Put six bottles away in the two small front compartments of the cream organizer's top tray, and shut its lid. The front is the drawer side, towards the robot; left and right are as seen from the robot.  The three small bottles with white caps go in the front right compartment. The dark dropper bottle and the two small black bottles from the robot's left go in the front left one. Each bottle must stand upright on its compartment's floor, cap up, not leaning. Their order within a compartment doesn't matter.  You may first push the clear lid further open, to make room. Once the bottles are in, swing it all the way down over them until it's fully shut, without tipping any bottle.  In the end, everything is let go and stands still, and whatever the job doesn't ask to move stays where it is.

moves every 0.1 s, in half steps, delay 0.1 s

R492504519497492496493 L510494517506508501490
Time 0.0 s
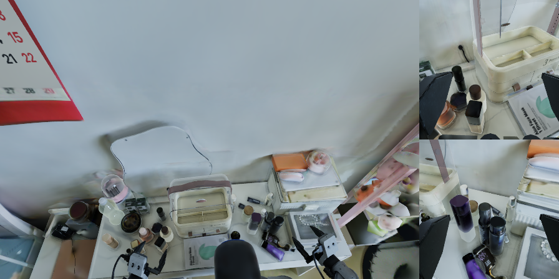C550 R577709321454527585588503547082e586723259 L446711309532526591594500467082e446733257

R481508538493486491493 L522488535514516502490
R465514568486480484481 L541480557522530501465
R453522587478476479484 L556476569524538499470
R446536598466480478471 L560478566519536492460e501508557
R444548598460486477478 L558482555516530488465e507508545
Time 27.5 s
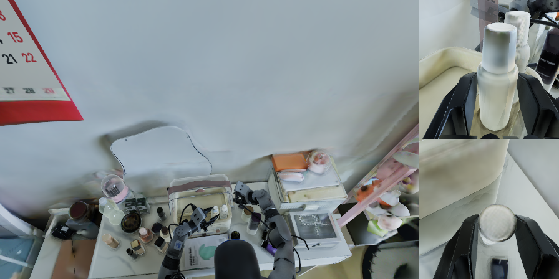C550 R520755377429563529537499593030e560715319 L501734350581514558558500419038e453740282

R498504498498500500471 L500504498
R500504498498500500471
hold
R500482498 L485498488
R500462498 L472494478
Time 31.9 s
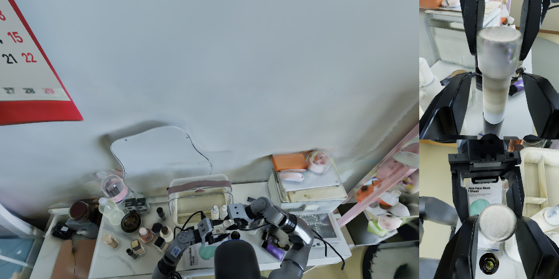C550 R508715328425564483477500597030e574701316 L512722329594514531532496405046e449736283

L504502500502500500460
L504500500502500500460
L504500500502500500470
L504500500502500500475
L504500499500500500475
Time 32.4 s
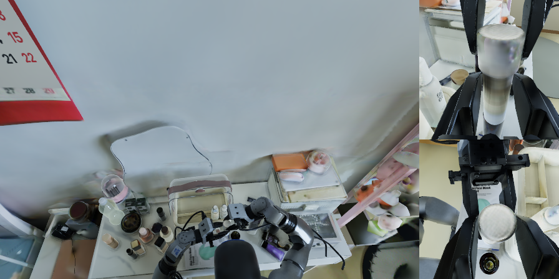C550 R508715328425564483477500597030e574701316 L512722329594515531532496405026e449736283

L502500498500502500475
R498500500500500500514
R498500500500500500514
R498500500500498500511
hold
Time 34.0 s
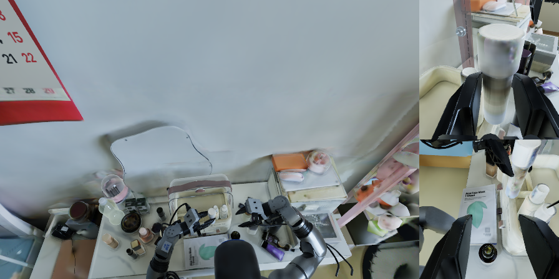C550 R523713332412546488488503599041e585707302 L495718342584514552553498415026e446732283

R548564484506534535500 L483526544504486502490
R537572478512540534500 L493530527
R521574478515546526500 L497520512
R510568485516552520500 L500510504
R495552489514548514500e462556401
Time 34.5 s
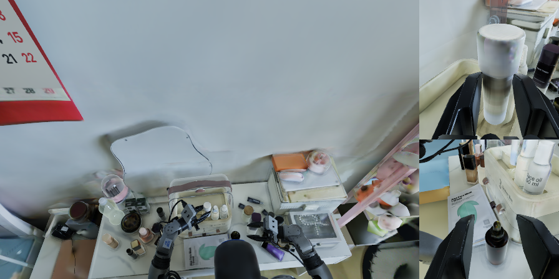C550 R531731328405526516518504598038e589722278 L493722348580514558558500419026e447733283

R487542492511542509500e456544418
R485528494507528505500
R485522492504520502500
R489510491502510500500
R491504489
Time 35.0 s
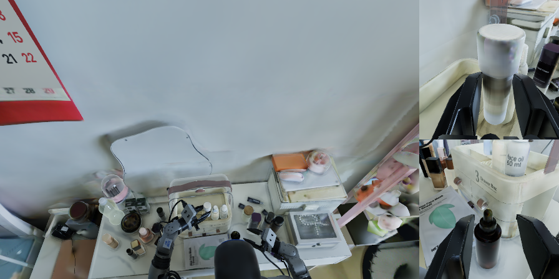C550 R530739328412518544545500589038e582731264 L493722349580515558558500419026e447733283

R493502489
R494502487
R494502487
R494502487
R495500491
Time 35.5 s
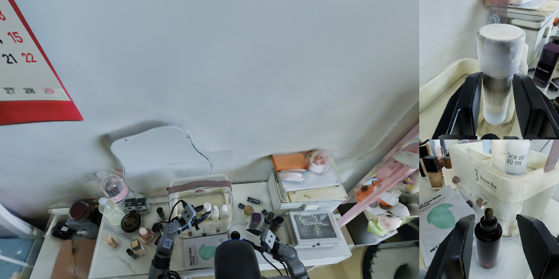C550 R529740327413518545546499589038e581731263 L493722349581515558558500419026e447733283

R497500496
hold
hold
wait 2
R487510506 L498510500
R476522515 L498518500
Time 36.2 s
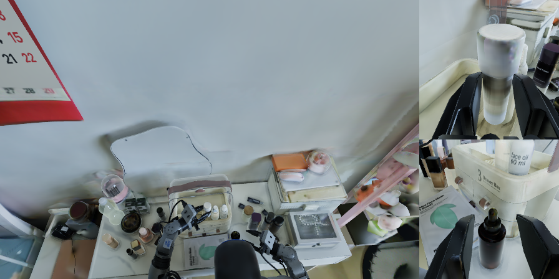C550 R528740327412518544545500589038e580732263 L493723348580515558558500419026e447734283

R465540524 L498524502
R459554525 L498526502
R464550518 L498530502
R472542513 L500534502
R479532509 L500534502
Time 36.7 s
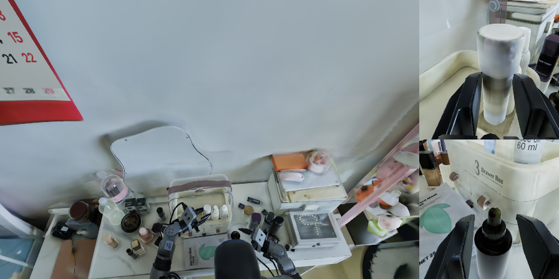C550 R521748331412518544545501589038e577737267 L492728348581515557558500419026e448736280

R483524510 L500532502
R489514507 L500526502
R494506503 L500522502
R496502501 L500514500
R496500501 L500506500
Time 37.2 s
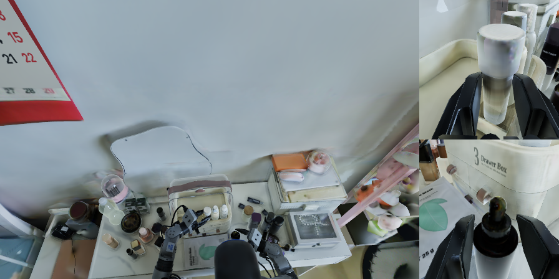C550 R519752332412518544545501589038e574738269 L492734349580515558558500419026e450738279

R496500501502498500462 L500502500498500500514
R496498501502498500462 L500502500498500500509
R498498502502500500477 L500502500498500500506
R498498502500500500478
R498498500500500500478
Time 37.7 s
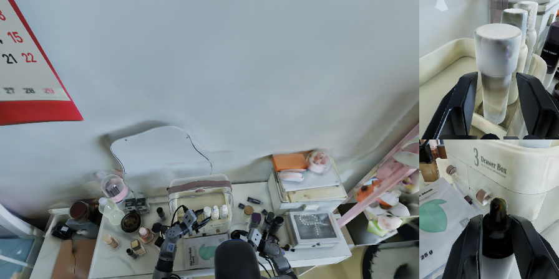C550 R518752332412518544545500589023e574738269 L492734349580515558558500419035e449738278

hold
R500478500 L486498486
R500456500 L473494473
R493430493502492500490 L472488446502504502500
R486416486504484500490 L480484431502506502500
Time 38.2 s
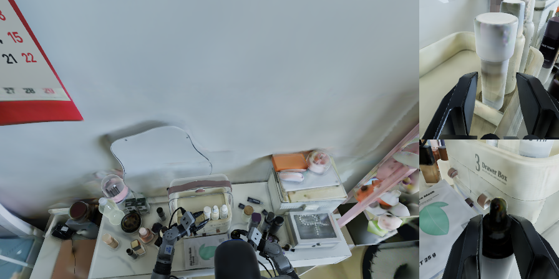C550 R518748332412519543544500590023e576737271 L489736345580517557558499419035e448737275

R474402483502464498490 L505462424506520501516
R468396484499450496490 L525440427508532499516
R467398486494438497490 L544428435504536497527
R472408484488434501490 L554430440497534494519
R479416491487442504490 L546444455497528496510e492488529
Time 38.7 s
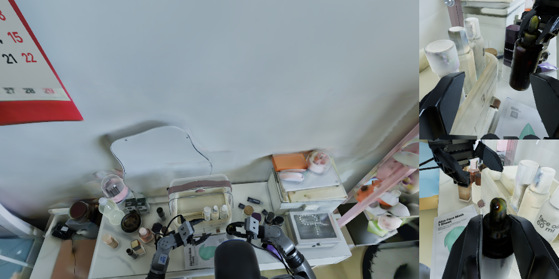C550 R511725330403521512511495599023e580731289 L493726330589516543543502410063e444733269

R483420494487448504490 L532462468496522498500e497492528
R488438497491464505490 L516482484496510500500
R494452501496476503490 L505494493496504500500
R500474502496490503490
R501484504
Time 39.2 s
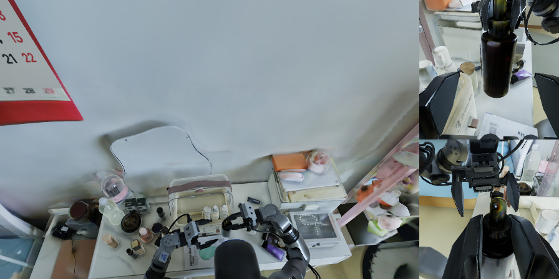C550 R507711328404519479479499598023e576722307 L499719325594515531532500405069e443731274

R503490504
R501490506
R501490506
R501490506
R501490504
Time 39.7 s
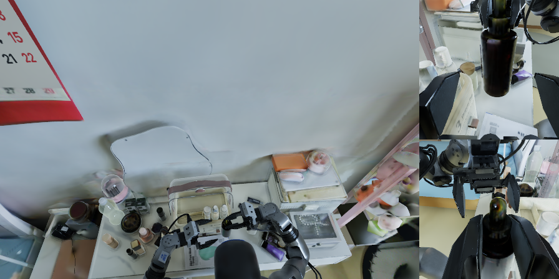C550 R507711328404518478478501598023e576722307 L499719325594515531532500405069e443731274

R502492502
R502496500
R500498500
hold
hold
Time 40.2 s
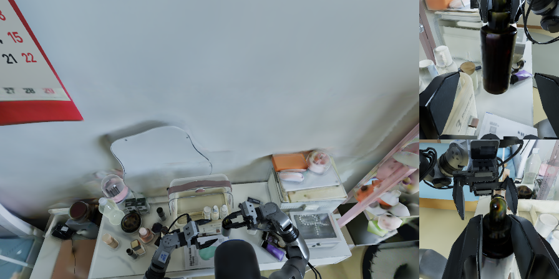C550 R507710328404517478478500598023e576721308 L498719326594515532532500405069e443731275

L516500504500500500496
L531500508
L553502511500502500493
L563504512498502500495
L557508509
L546512506
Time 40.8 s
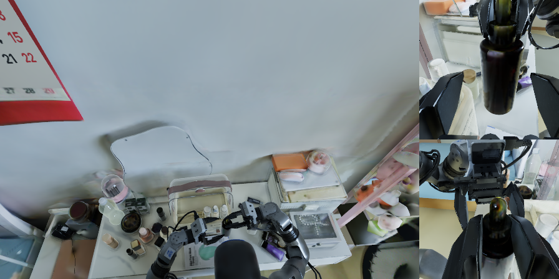C550 R507710328404517478478500598023e576721308 L508718329593514532533501406061e445732281

L534510504
L528508505
L518504504
L510504501
L504502500502500500460
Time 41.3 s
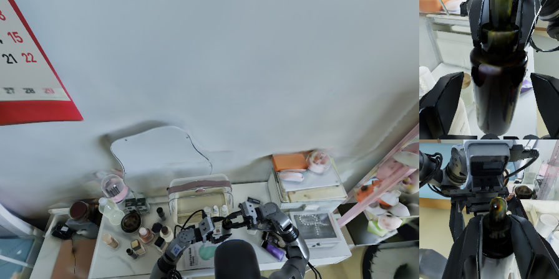C550 R507710328404517478478500598023e576721308 L512720329594515531532499405061e448734285

L504500500502500500460
L504498500502500500460
L504498500502502500460
L504498499502502500460
L502498498502502498460
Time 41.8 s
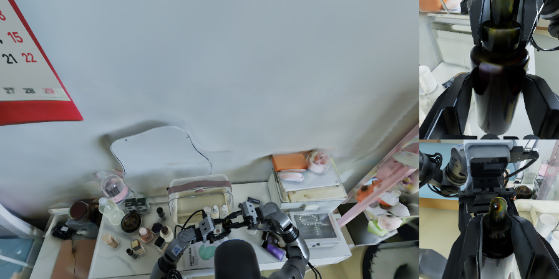C550 R507710328404517479478500598023e576721308 L512720330594515532532499405042e448734285

R500500500500498500514
R500500500500498500514
R500500500500500500511
R500504502
hold
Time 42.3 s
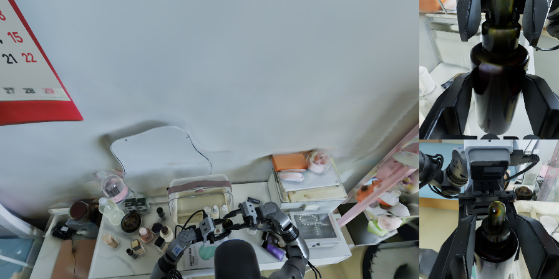C550 R507709328404517478477499597035e576721308 L513720330594515531531500405042e448734285

hold
hold
R518496504 L477496505500490498490
R533488508 L457496507501480494490
R541484511502506502500 L422492513505464491490
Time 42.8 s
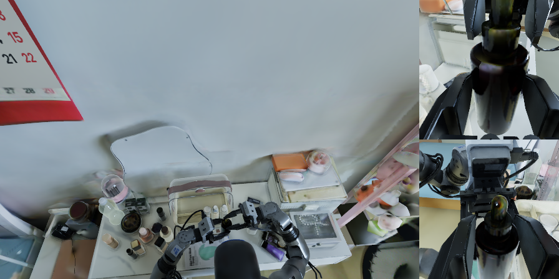C550 R509709329404518478478500597035e576721307 L511720330593514534535499406042e448734282

R539486509503512508500 L399482516509454489490
R532504504503516508516 L379476521509444491490
R526520499503518504516 L372472523509438495490
R513540494502524500515 L378476523502440496490
R499554490504528499508 L388482523498444498490
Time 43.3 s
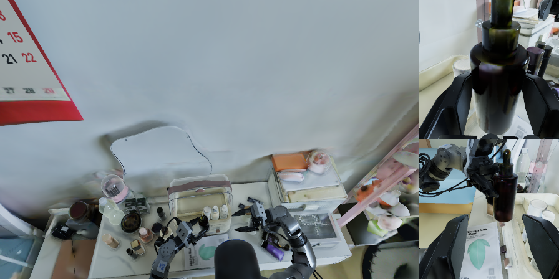C550 R516713329402514489490502599053e581724299 L484718335570508571572498430042e446735266

R491546489506524501500 L412492524494456501490
R491530493506520503500 L428500527492462501490
R496512500506512501500 L448506530494470503490
R498504500504506500500 L458508531493474505490
L466512532495476509490
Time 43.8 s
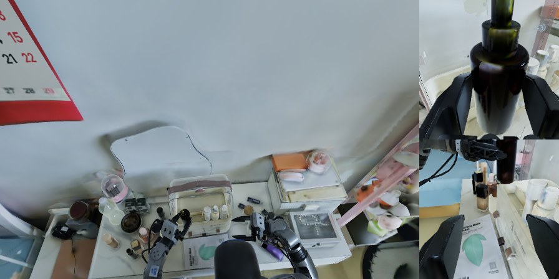C550 R515720327401514502502502600057e581730291 L470717340548510587588497452042e445734263

L470518535493478509490
L478528530495486507490
L485534522495494505490
L493524511
L497512506
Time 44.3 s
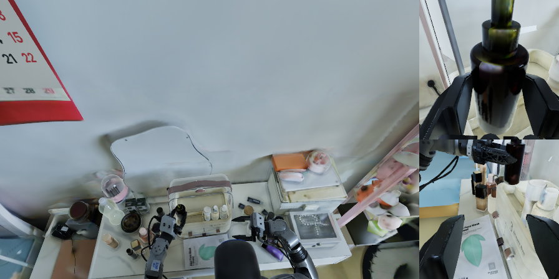C550 R515720327401514503503501600057e581730291 L464721346537514592593500462042e445734266

L500506500
L500504500
hold
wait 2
L500512500
L500520500
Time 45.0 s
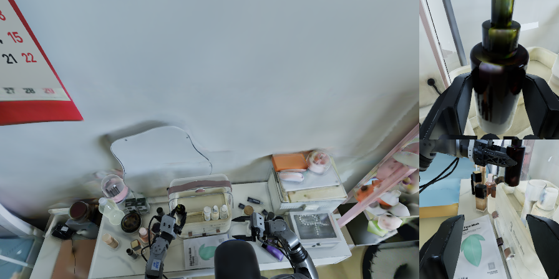C550 R515720327401514503503501600057e581730290 L464722346537515592593501462042e445735266

L500520498
L500514496
L501510494
L501510492
L501514494
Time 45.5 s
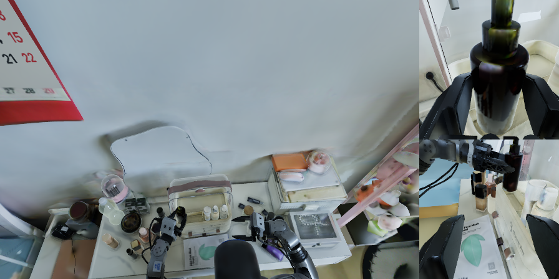C550 R515720327401514503503501600057e581730290 L464726345537516592593500463042e447736263

L500520498
L498530500
L496538501
L496532501
L500526502
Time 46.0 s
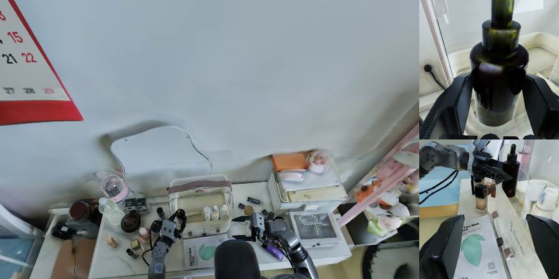C550 R515720327401514503503501600057e581730290 L463732345537515592593501463042e449737261

L502514500
L502506500
L502502498500500498514
L502500498500500498510
L502500498500500498507
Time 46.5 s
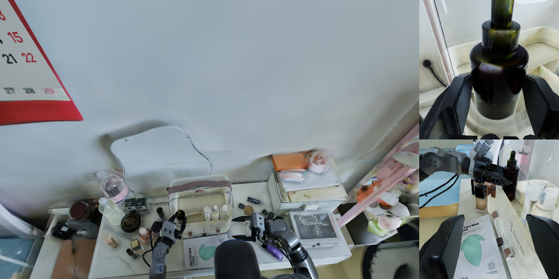C550 R515720327401514503503501600057e581730290 L463734346537515592593501463047e450738260

L502502498
L502504498
hold
L494498481
L488494462
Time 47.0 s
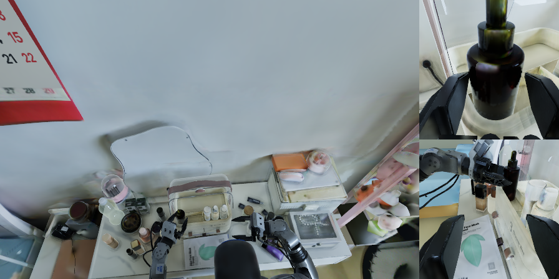C550 R515720327401514503503501600057e581730290 L463734345537515592593501463051e450738259

L482490445
L481488441502502498500
L471486460502504500500
L460484483500506500500
L441486521494506501494
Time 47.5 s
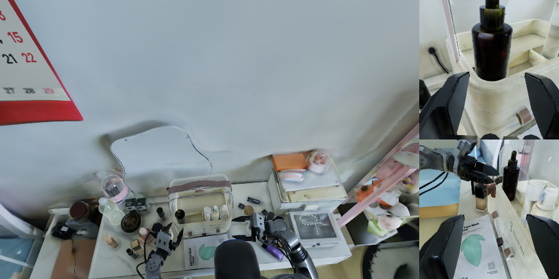C550 R515720327401514503503501600057e581730290 L459734335538517591592500461051e450734252

L428488548488502501494
L420494575477500505495
L417506587469498506500
L423522583458498513500
L427538572449498518500
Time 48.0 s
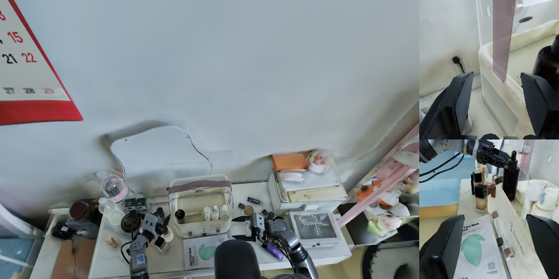C550 R515720327401514503503501600057e581730290 L444729351541531586590501456043e440724270

L440552547443502523500
L448564530438504527500
L461568509440506527500
L466564498446506528500
L475554491459506521500
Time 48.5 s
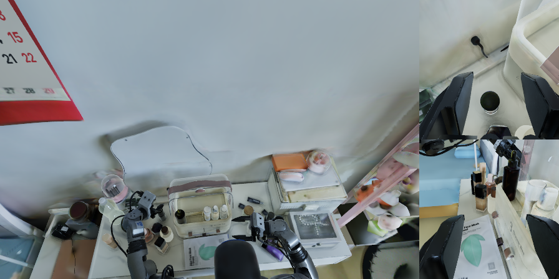C550 R515720327401514503503501600057e581730290 L436736360537567565587500450043e439711290

L479536491472504517500
L485518494485502510500
L488506497493500505500
L494498499
L496492501
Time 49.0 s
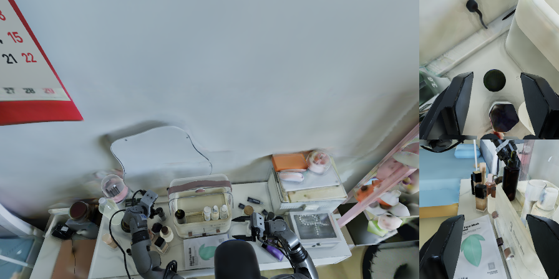C550 R515720327401514503503501600057e581730290 L434742359534577554585499448043e441709295

L498492504
L498492504
L496494501
L498496500
hold
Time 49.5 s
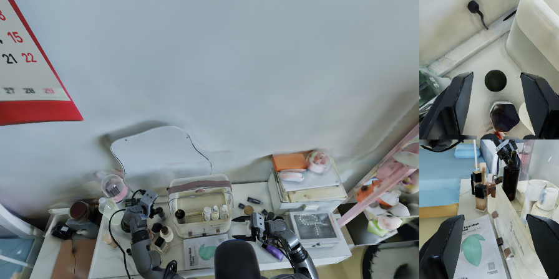C550 R515720327401514503503501600057e581730290 L434741359534577555585500448043e441709296

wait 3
L501516504
L505534507
L505552507
L505562505
L503552504
L503538506
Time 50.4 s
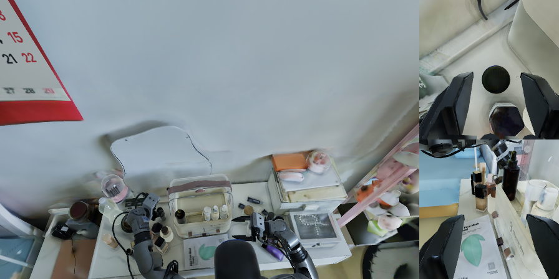C550 R515720327401514503503501600057e581730290 L434750359533578554585500448043e442712296

L501528504
L500526502
L500516500
L500508502
L500504500502500500460
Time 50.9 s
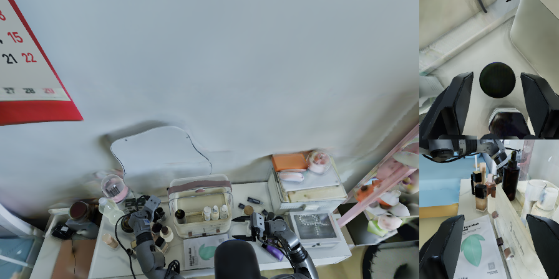C550 R515720327401514503503501600057e581730290 L435756360533577554585500448043e444715297

L502504500500500500460
L504502500500500500473
L502502500500500500473
L502502502500500500473
L502480500
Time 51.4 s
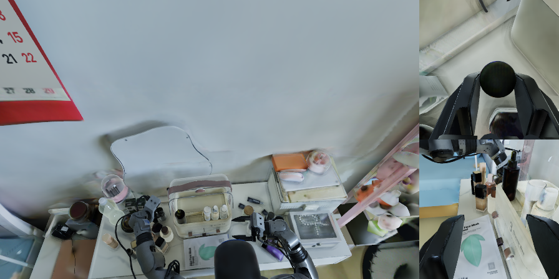C550 R515720327401514503503501600057e581730290 L434756360533577555585500448028e443714296

L502460500
L499434490498502502490
L498420482498502502490
L497404461494504503490
L502394450489506505490
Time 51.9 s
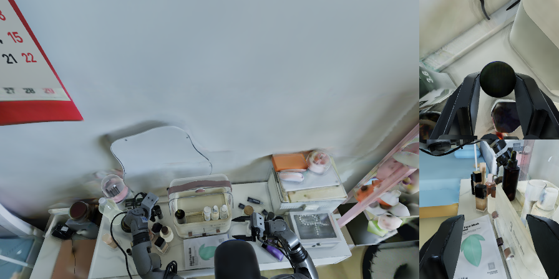C550 R515720327401514503503501600057e581730290 L433742357531579553585501448028e440709293

L510392437487510504490
L519402430487512504490
L534416422489514505490
L548422419491518505490
L570430420492524501490
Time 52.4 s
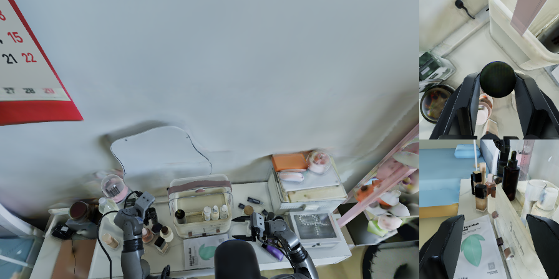C550 R515720327401514503503501600057e581730290 L437720341532584544581501441028e437697284

L588436422496528498490
L603450430497534496490
L612460437499538494490
L623478453497544494490
L625496463493544493490
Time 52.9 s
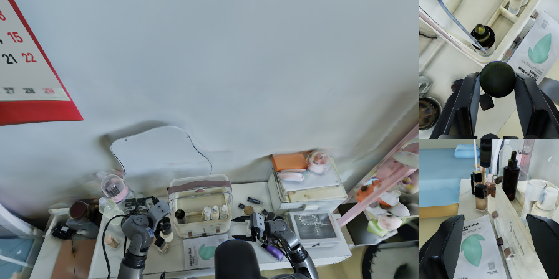C550 R515720327401514503503501600057e581730290 L457707328542583536564501423028e436691278

L631504482497546492490
L628514491497546492490
L627518503503546490490
L624522511507544491490
L607524515507538489490e541524574
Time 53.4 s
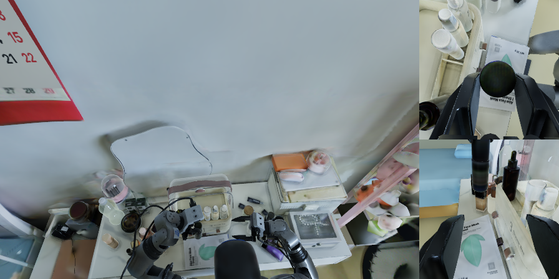C550 R515720327401514503503501600057e581730290 L487710325557581515528497404028e441693293

L592524519507532489490e539520557
L567520516503524490490
L551514514503518494490
L523506511500506496490
L511500509
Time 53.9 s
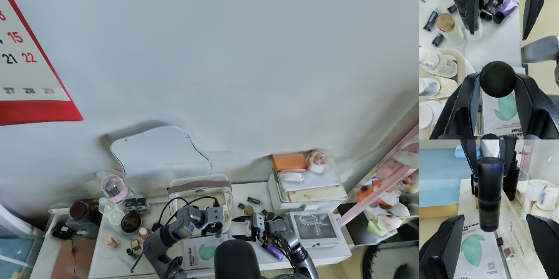C550 R515720327401514503503501600057e581730290 L504715327563577503506499400028e448698305

L501496508
L501496508
L501496508
L501496508
L501498504
